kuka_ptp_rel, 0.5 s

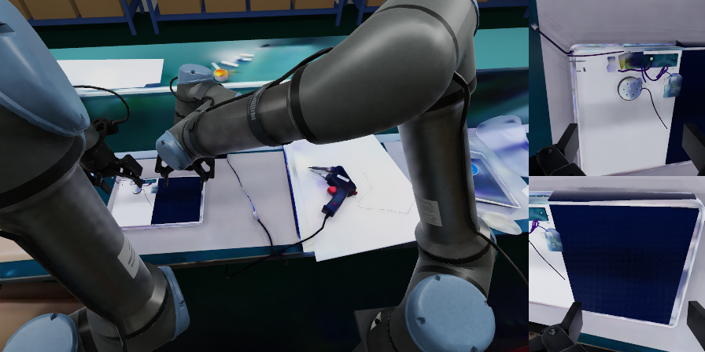R joints -39 -119 -97 -53 112 50, 423 162 76, -28 25 -93, -3 -97 -25, 87. L joints -63 -95 -127 -54 80 28, 436 320 74, -1 -21 -98, -3 -98 21, 87. Camera -120 -7 727, 65 -6 -75, -10 -100 0

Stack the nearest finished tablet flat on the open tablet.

R: PTP_REL {A1 0.08, A2 1.82, A3 1.45, A4 -3.23, A5 0.00, A6 0.08}
R: GRIP(87.6)
L: PTP_REL {A1 -0.07, A2 2.61, A3 1.87, A4 -4.45, A5 0.00, A6 -0.07}
L: GRIP(87.6)
